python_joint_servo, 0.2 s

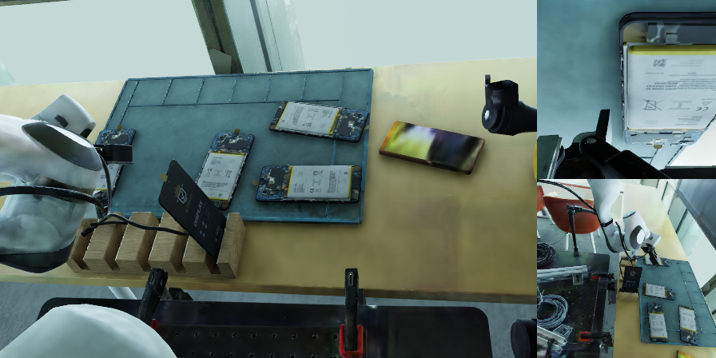R joints 68 64 -38 -112 -9 196 63, 604 343 14, 62 3 -78, -6 100 -1, 88. Camera -4 -198 714, 61 25 -75, 17 -97 -19
arm.servo_j([1.189, 1.110, -0.656, -1.949, -0.159, 3.414, 1.100])
arm.gripper.move(0.088)

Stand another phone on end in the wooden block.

arm.servo_j([1.176, 1.109, -0.645, -1.943, -0.162, 3.416, 1.100])
